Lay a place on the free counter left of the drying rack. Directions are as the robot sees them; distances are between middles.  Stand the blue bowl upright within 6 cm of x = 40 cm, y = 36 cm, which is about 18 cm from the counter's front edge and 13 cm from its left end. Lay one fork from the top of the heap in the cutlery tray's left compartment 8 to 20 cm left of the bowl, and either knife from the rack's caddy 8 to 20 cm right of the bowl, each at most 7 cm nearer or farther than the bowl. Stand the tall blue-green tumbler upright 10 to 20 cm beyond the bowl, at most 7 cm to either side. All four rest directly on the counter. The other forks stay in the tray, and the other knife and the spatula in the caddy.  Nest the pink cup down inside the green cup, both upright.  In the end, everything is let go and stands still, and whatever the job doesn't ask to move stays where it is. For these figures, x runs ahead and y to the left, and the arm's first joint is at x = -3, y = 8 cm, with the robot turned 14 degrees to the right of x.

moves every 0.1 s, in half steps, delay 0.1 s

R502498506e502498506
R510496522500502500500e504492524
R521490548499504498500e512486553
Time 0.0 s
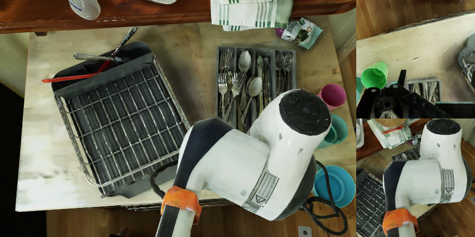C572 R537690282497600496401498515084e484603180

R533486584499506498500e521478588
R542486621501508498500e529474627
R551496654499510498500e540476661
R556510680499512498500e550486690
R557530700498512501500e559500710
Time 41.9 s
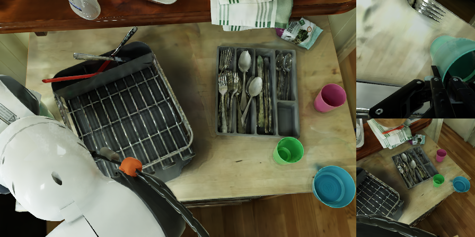C572 R397727319500600504443496582006e476610243

R481500505502500508523
R484502502502500506515
R489504499501500504506
R495504497
hold
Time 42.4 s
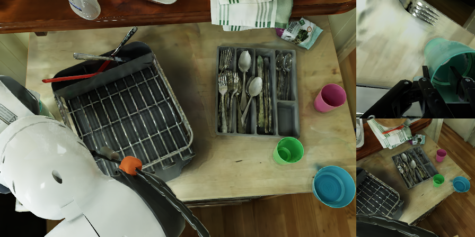C572 R394727320497600505443494582030e476610243

hold
hold
hold
hold
hold
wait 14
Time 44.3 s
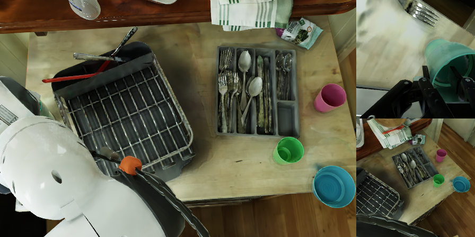C572 R394727320496600505443493582030e476610243

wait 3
R501456498
R503410495
R509368502
R518342506499498496500
R529336517493500498500
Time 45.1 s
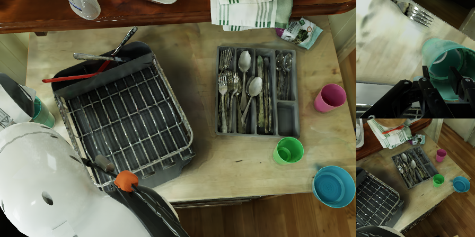C572 R394717320494600506445492583030e475607237

R538340525486502502500
R552356540479506506500
R562370554474508511500
R566404563472508512500
R567430567473508513500
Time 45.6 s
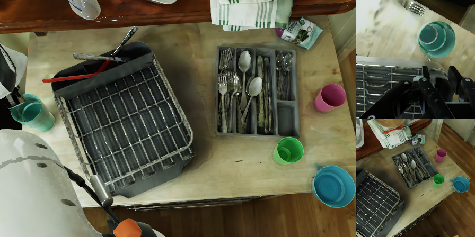C572 R402688326492600501450495586030e476604228

R563452566473506513500
R539474548478502512500
R542484549478502512500
R547486552478504512500
R559484561476504512500
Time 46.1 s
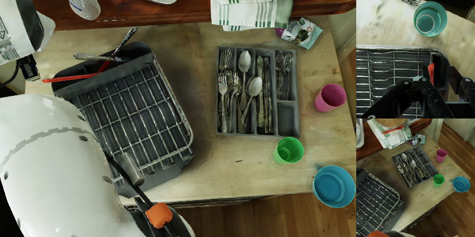C572 R413680336486599492455501589030e480606235

R549488551480502511500
R552494557481502513500
R557502558481504513500
R566504563479504514500
R553504552482502511500
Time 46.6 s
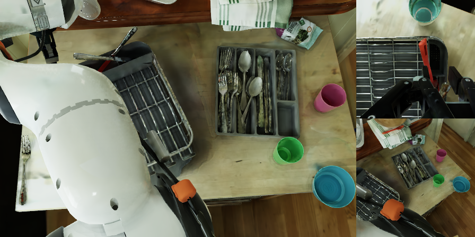C572 R423678345481597486459505591030e484610244

R556512556482502511500
R557522558484502510500
R563526560484502508500
R557526551487500507500
R546536542489500505500
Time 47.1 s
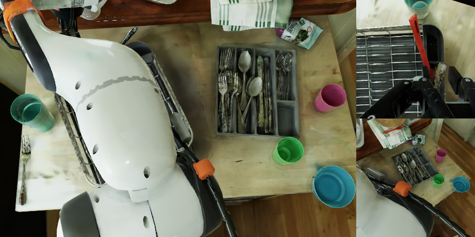C572 R432680354475595481462508592030e488616253

R537542532492498502500
R531544523492498500500
R530540521494496500500
R528536521
R526532522
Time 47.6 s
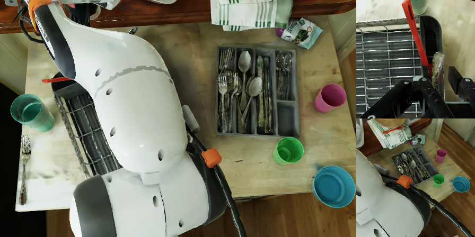C572 R436686357473594478462510592030e490619258

R526530520
R524530521
R525532522
R523530523
R522526521
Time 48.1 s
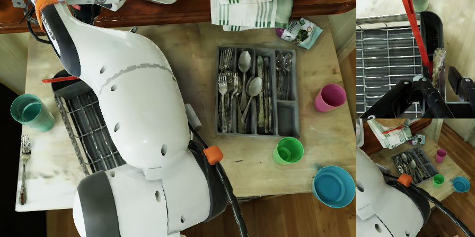C572 R437688358473593477461511592030e490621259

R520522520
R518518520
R517518518
R517518518
R514516515
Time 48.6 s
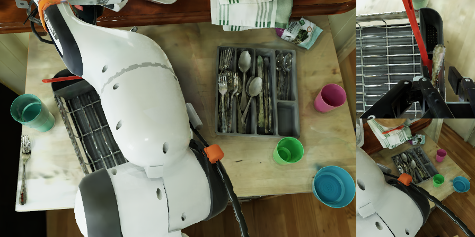C572 R438690359473594477461511591030e491621260

R509510512
R504504507
hold
R499494496
R498494492
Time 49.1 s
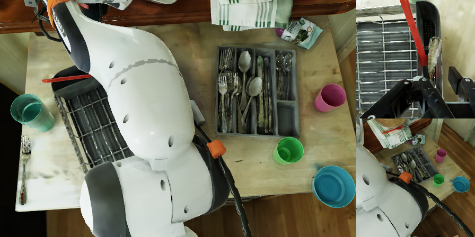C572 R440692362473594477461511592030e491624262

R497494490
R500496492
R504498491
R504498493
R503498495
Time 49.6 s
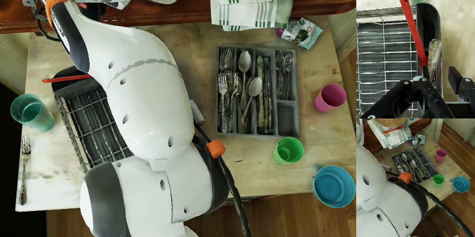C572 R439692361473593477460511591030e491624262

R503498497
R503498497
hold
hold
hold
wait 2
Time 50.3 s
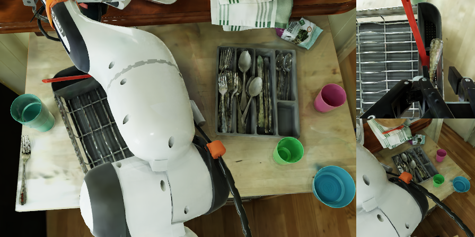C572 R440691361473594477461511591030e491624262

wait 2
R503526503499504498500
R506550507
R497576503
R485594500
R479594497
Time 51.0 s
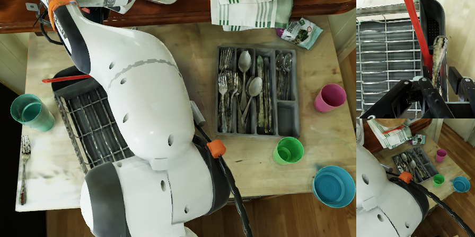C572 R441697360474593475461514591030e491624262

R479578497
R482560501
R489536507506502500500
R491530504
R491530504504502501470
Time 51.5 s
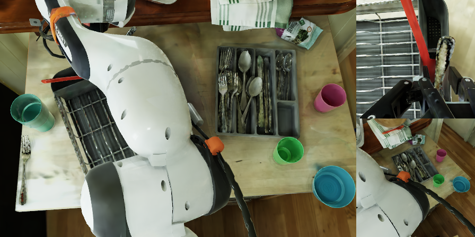C572 R438706359474594476462513591030e492623262

R493528504502502501470
R492528502502502501473
R495528495498500501482
R496528491498500501491
R497526490
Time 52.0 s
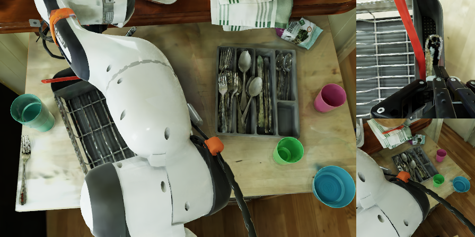C572 R438706360474594478463511592000e492623261

R496524491
R494522491
R494522491
R492522492
R492522492
R492522492
R488512485496496501500
R482502478496494501500
R476492471496492501500
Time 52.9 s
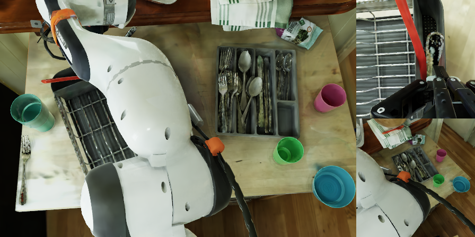C572 R438706360474594479463511592000e492623261

R472484466496488501500
R468472465498488501500
R469462467498486501500
R463438470501490502500
R457418472501492502500
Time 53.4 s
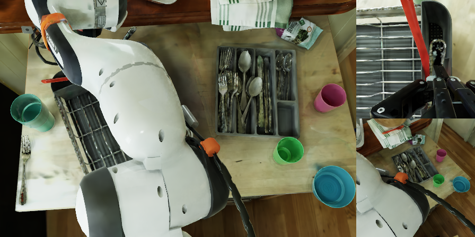C572 R434705355476594476459512590000e490621260

R450404474501494502500
R446396475
R442394478
R441394480
R456418489
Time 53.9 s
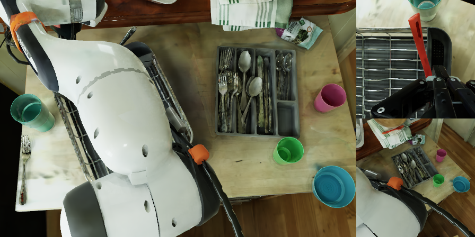C572 R426693350477594476456512589000e487618256

R472442497
R486462502498502507500
R491474504498502507500
R493476506498502507500
R496478507
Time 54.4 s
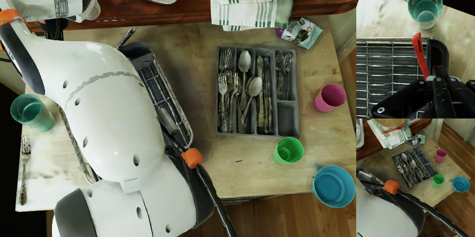C572 R422687348477594476456512589000e485617254

R496484507
R497492505
R497500503
R496504501
R496504501
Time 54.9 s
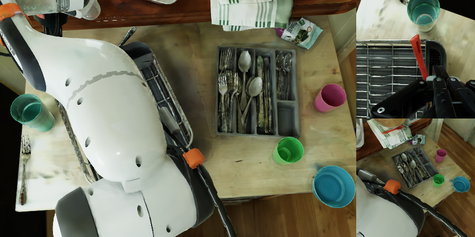C572 R422684349475594476456511589000e485617255

hold
hold
hold
hold
hold
hold
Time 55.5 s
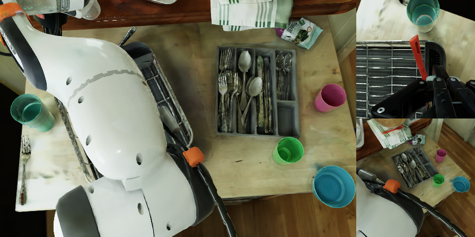C572 R421684349475594475456512589000e485617255

hold
hold
R520510507505502497514
R540518512511504495509
R557526520515506494515
R572534522521506492507
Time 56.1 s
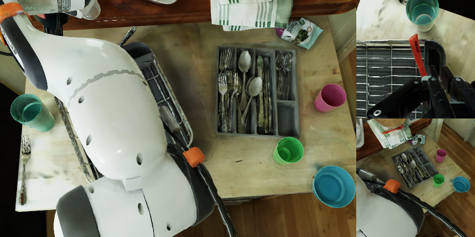C572 R422685350474594476457511590011e485617255

R575536518523506492515
R571534510523504492509
R563528504520502491506
R547520498514500492500
R541518498515498494509
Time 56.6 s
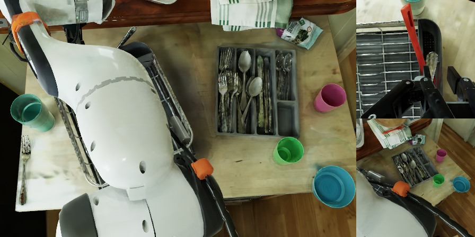C572 R431689355475596485462504593026e488614251

R535516499513498495509
R535518501513498495507
R537516501513498495500
R537516501513498495500
R537516501513498495500
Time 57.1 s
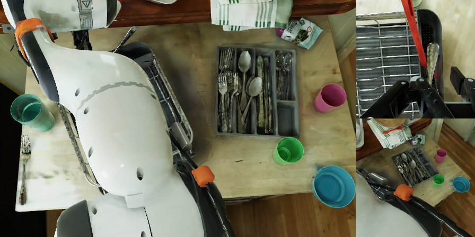C572 R435691355477597489463501593035e488613249

R535514499511498495500
R528512497509498496500
R524510496509498496500
R519508495509496496500
R517508495508496498500
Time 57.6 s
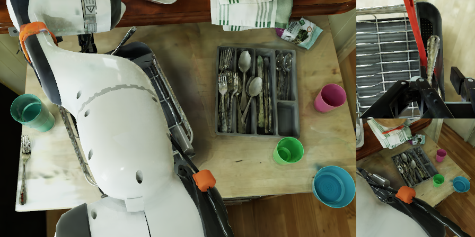C572 R437692356477597492464500593035e488612247

R517506495508496498500
R517506495508496498500
R517506493505498497500
R510506491
R504504493
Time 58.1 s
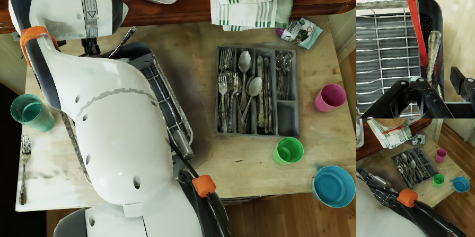C572 R439693356478597494463497593035e488611245

hold
hold
R497500503
R497500505
R497500505
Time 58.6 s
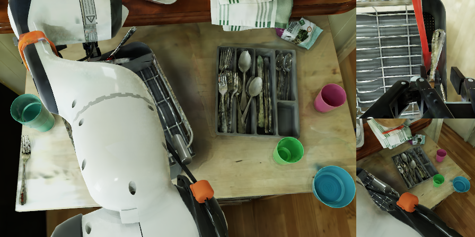C572 R440693355479598495463497593035e487610244

R497500503
R497500503
R497500503
R497500505
R497500505
R489516507499502498500
R482534509498504494500
R475562507500504494500
R474586505500504492500
R480592501500504494500
R487578499500504494500
R495558497500504494500
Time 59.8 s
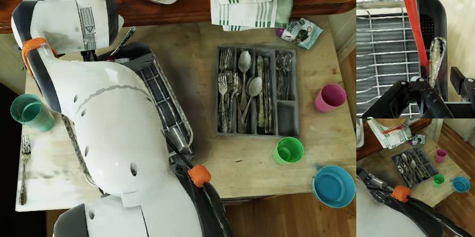C572 R436704356479598494463498593035e487612248

R499532498500504494500
R502516499500504494500
R502506499502504493465
R502504499502504493465
R502506499502504493468
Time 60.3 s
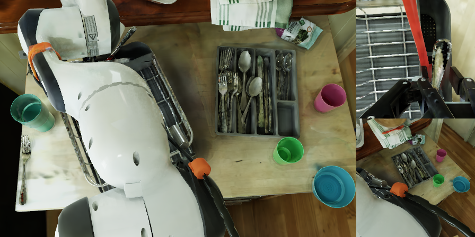C572 R435709356479598494464498593028e488613250

R501506498502504493476
R501506498500502494481
R503504497500502494481
R503504497499500496481
R505502497
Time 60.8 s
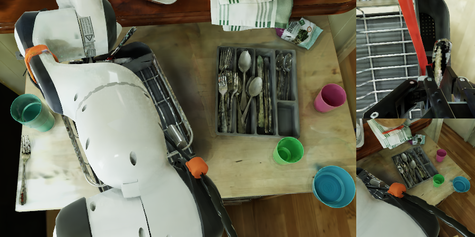C572 R435709356481598495465498594019e487613250

R505502497
R505502497
R505502497
R500492492
R495482487500496500490
R489472482
R482462478
R474452474500494500490
R470444471498492501490
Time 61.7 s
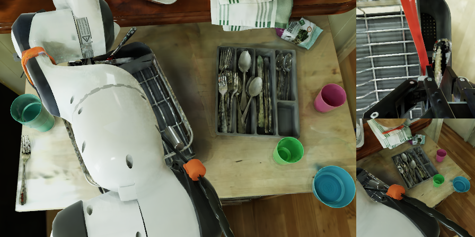C572 R434708355483598496464498593019e486612248

R458434468499494502490
R450424468497496503490
R444416467497498505490
R440410468497498505490
R438408469495500505490
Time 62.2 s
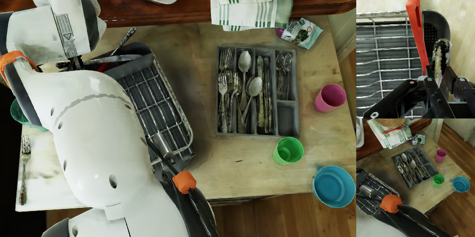C572 R429699351485599496462498592019e484610244

R439410471495500505490
R451430480496500507490
R465452486496500507490
R477470492494500508490
R482478494494500508490
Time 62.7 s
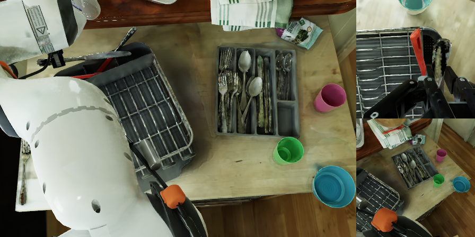C572 R423689347485599497462497592019e481608240

R482480496494500508490
R482480496494500508490
R483482498495498505490
R488488501
R490496503
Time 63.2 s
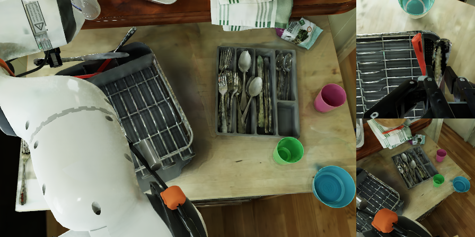C572 R421687346484598495462499593019e481608240

R495502503
R499504502
hold
hold
hold
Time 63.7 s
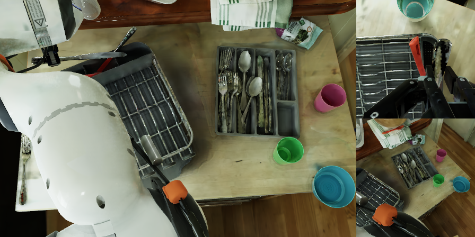C572 R420687347482598493462499592019e482609241

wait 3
R504500499
R504500499
R513496470499490496490
R520492441498480492490
R528490416497474490490
R529492399497468488490
R531496389496462486490
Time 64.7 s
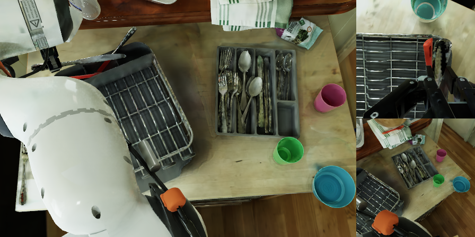C572 R421686340485598489453502588019e481607238

R527502408498468486490
R524508409498466486490
R523514407498460484490
R520520402499454482490
R517522400501452481490
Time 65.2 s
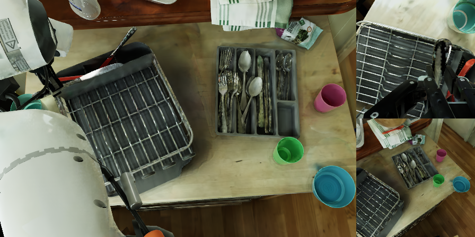C572 R424685324496599484433510574019e478603227

R518524402503450479490
R519524406505450478490
R520526410506448476490
R519528414508448477490
R518530419508448477490
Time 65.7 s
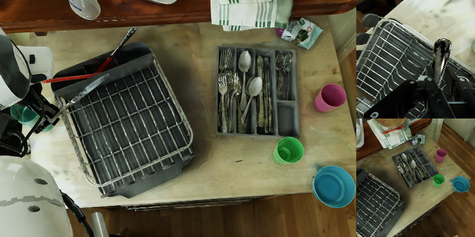C572 R423689307512598483415519549019e474601215

R517532423510448477490
R515534430513448478490
R512538435515446479490
R509540440518446483490
R508542442520444482490
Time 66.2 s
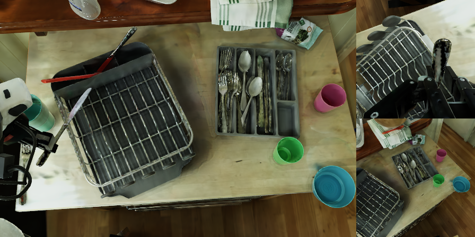C572 R423695291528595490407530520019e471601202

R508546444521444484490
R507548447523444484490
R507552448523444486490
R508556450523444486490
R509564454524446488490
